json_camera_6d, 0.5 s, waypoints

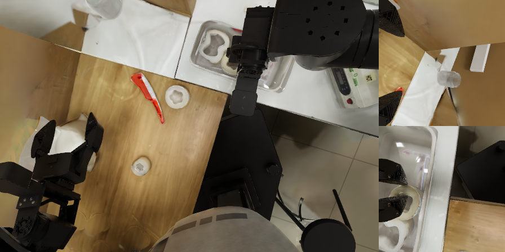R 141 -167 620, 12 -11 99, -98 -16 10, 18. L -270 -28 539, -8 -85 52, 98 -18 -13, 92. Camera 700, -12 11 -99
{"right": {"position": [0.141, -0.167, 0.620], "rotation": [-0.149, 0.981, 0.126, -0.981, -0.162, 0.102], "gripper": 0.018}, "left": {"position": [-0.270, -0.028, 0.539], "rotation": [-0.206, -0.501, -0.841, 0.975, -0.177, -0.133], "gripper": 0.092}}

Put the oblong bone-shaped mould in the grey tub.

{"right": {"position": [0.138, -0.168, 0.624], "rotation": [-0.168, 0.978, 0.126, -0.978, -0.181, 0.100], "gripper": 0.000}, "left": {"position": [-0.270, -0.028, 0.539], "rotation": [-0.206, -0.501, -0.841, 0.975, -0.177, -0.133], "gripper": 0.092}}
